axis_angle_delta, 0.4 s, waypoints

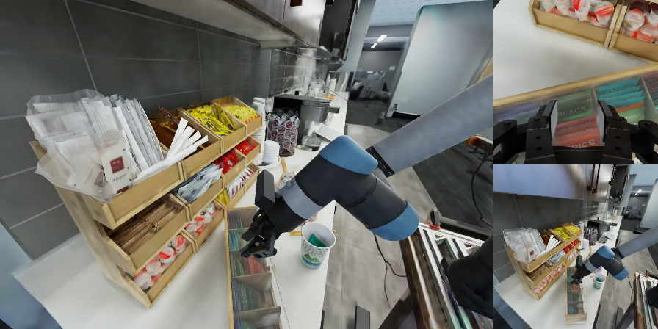R 550 281 147, 52 24 -82, 40 -91 -1, 37. Camera 418 536 504, 42 -77 -47, -87 -49 2

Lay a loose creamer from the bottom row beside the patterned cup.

position: 12.4 7.2 -1.7; rotation: 0.29 -0.47 -0.83 26.4
